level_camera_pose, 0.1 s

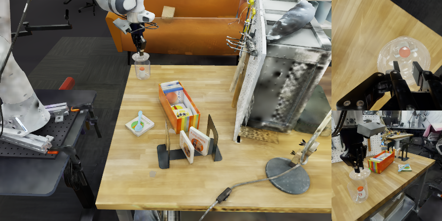R -137 554 1083, 2 100 -2, -50 2 86, 26. Camera 724, 0 67 74, 100 0 0
R466639521502600498450502586026

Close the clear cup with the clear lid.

R466641526500600500446500584000
